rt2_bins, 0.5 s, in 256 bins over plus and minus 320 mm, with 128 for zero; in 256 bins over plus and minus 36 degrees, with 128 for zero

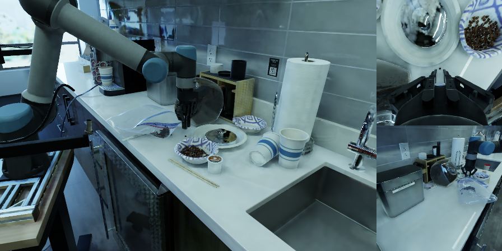R 602 17 60, 0 0 -100, -70 -72 0, 18. Camera 391 -888 460, 22 89 -40, 97 -23 1

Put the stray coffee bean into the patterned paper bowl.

0 128 128 124 128 128 128 201
